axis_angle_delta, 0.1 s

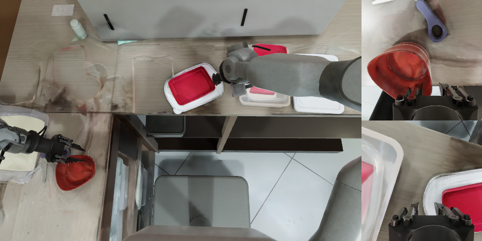R 596 -79 16, 33 9 -94, -28 96 0, 35. L 289 419 59, -8 -50 -86, 100 -7 -5, 35. Camera 148 4 918, 30 7 -95, 2 -100 -7

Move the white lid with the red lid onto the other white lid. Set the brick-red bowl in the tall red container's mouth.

right position: 0.1 0.0 -0.3; rotation: 0.89 -0.46 0.00 0.3; gripper: 2.6
left position: 0.0 -0.2 -1.0; rotation: 0.06 -0.11 0.99 0.6; gripper: 1.9
